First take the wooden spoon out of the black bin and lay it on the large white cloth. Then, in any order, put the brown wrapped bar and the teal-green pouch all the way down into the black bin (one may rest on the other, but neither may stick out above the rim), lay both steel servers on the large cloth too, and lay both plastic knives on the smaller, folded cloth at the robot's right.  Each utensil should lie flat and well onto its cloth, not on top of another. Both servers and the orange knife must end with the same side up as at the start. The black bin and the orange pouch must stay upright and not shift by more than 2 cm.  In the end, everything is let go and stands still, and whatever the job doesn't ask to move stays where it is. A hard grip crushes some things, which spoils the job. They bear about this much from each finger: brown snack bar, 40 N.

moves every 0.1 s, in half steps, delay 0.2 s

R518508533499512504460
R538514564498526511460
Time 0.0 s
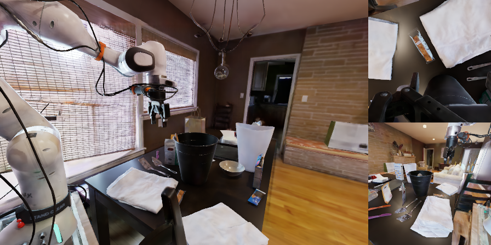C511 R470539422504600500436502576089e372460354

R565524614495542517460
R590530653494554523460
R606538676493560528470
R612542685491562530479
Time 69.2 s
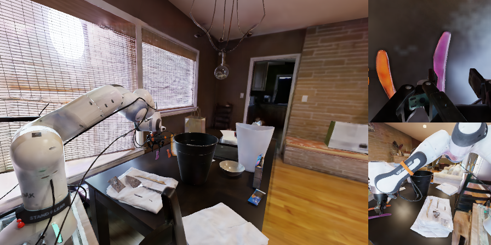C511 R446622549499598517401501488051e432512429

hold
R500496500
R500492498
R500494498
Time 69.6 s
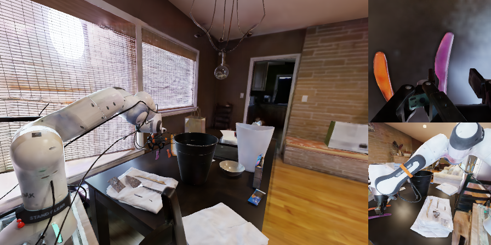C511 R446624549498598517401500488051e433514430

R499496496
R501498494
R501498494
R501498494
R501498494
R501498494
R501498494
R501498494
R501498494
R501498496
R501498496
hold
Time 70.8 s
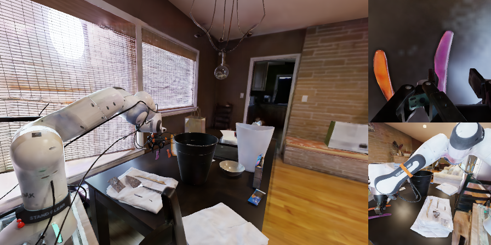C511 R446623550498598517401500488051e433514430

hold
hold
hold
hold
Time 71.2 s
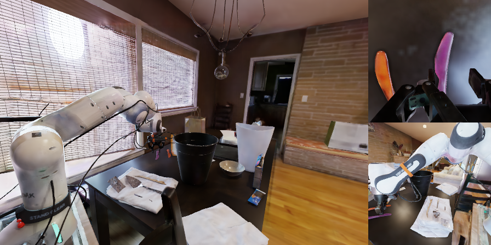C511 R446623549498599517401500488051e433514430

hold
R508520509500498502500
R517538517500496502500
R515550518
R510560523
R504556524
R501550528
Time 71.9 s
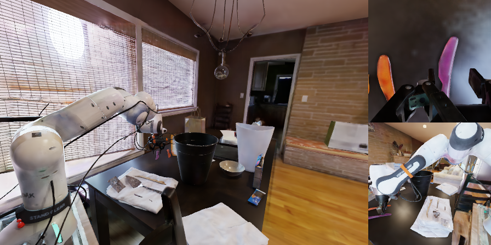C511 R448626548498599516401500487051e433515430

R501540530
R501532530
R503528528506498499500
R503526528506498499500
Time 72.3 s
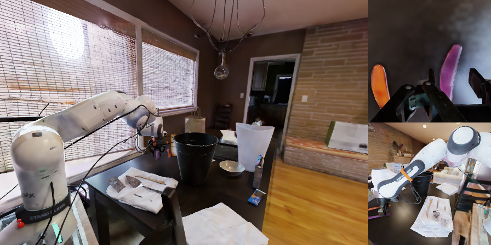C511 R448631548497599515401499487051e433519431

R505522528506498499500
R503520528506498499500
R503520528506498499500
R503518528506498499500
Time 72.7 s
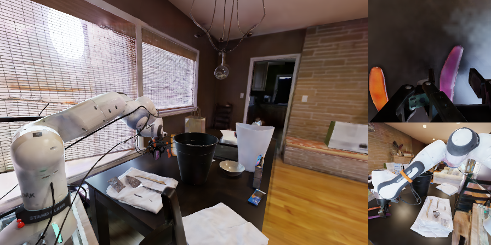C511 R448633548497599515401499487051e433520431

R503518528506498499460
R503518528506498499460
R503516526506498499460
R504516524506498499461
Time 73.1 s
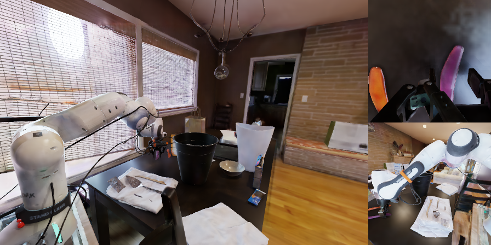C511 R448633548497599515401499487044e433521432

R503514518504498499471
R504514510502500502476
R503514504500500502476
R500514498500500502476
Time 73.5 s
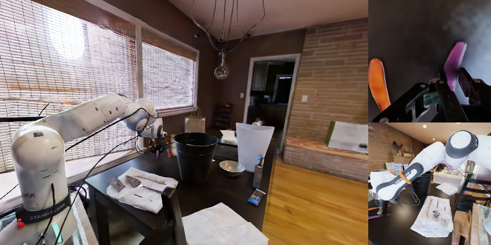C511 R448633551498599517401500486024e432522433

R499514496
R499514494
R499514494
R499514494
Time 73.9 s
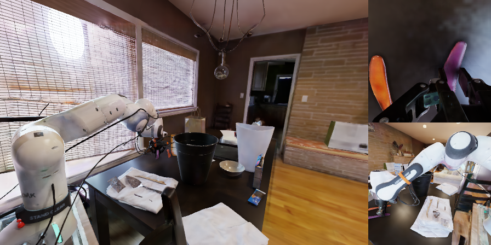C511 R448633552498598518401501485024e432522433

R499514494
R499514494
R499514494
R499514494
R499514494
R499514494
R499514494
R499514494
R499496494
R499478494
R494434475500512502490
R490388455500524502490
R480358408498550502490
R469340361496570503490
R458362308492580503490
R451390269490582502490
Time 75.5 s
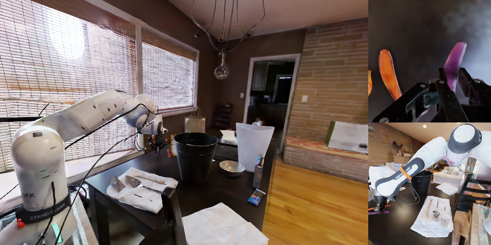C511 R449623552500598521400500498024e432514430

R450426241490582502490
R452450228490584500490
R465464222492590499490e376328363
R477468222492594499490
